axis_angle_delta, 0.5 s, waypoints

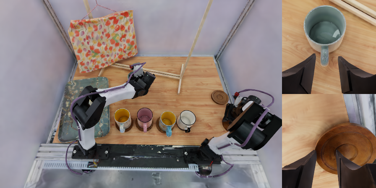R 195 -496 20, 28 -12 -95, -35 -94 1, 36. L 408 58 120, 84 23 -49, 28 -96 2, 42. Camera -117 12 856, 51 2 -86, 2 -100 -2

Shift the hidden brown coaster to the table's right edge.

right position: -0.2 0.5 -0.2; rotation: 0.76 0.05 0.64 1.1; gripper: 0.0
left position: -0.2 0.5 -0.8; rotation: 0.87 0.37 0.33 2.6; gripper: 4.2
